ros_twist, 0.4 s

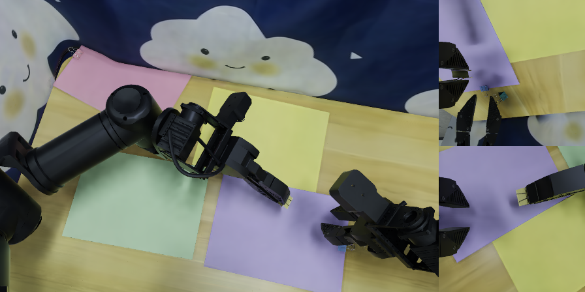R 272 -183 84, 9 24 -97, 87 -49 -4, 29. L 301 -64 107, -24 -73 -65, -19 -62 76, 16. Camera 174 33 793, 29 6 -96, 19 -98 0

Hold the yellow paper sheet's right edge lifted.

right_twist: {linear: {x: 0.070, y: 0.004, z: 0.006}, angular: {x: -0.10, y: 0.14, z: -0.71}}
right_gripper: {position: 0.028}
left_twist: {linear: {x: 0.088, y: 0.096, z: 0.060}, angular: {x: 0.01, y: 0.00, z: 0.10}}
left_gripper: {position: 0.014}
